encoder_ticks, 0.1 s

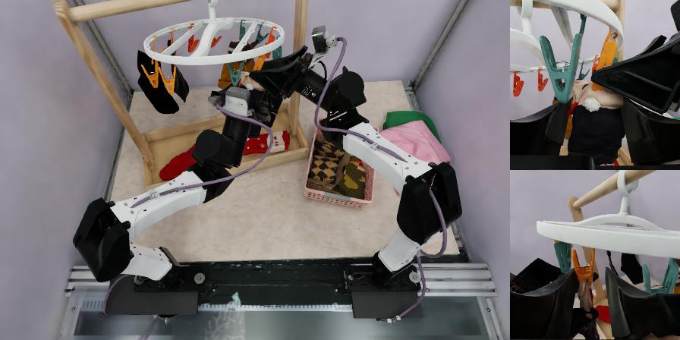R joints 29 96 79 48 -34 37, 379 29 451, 36 83 42, 92 -25 -31, 39. L joints -47 80 56 51 -27 14, 363 47 418, 87 -27 41, -29 -96 -1, 70. Camera -158 16 955, 48 4 -88, 0 -100 -4
2380,3140,2943,2589,1661,2464,39,1510,2955,2690,2631,1745,2212,70

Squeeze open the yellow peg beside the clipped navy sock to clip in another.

2381,3128,2940,2584,1670,2478,40,1511,2960,2684,2616,1735,2207,60
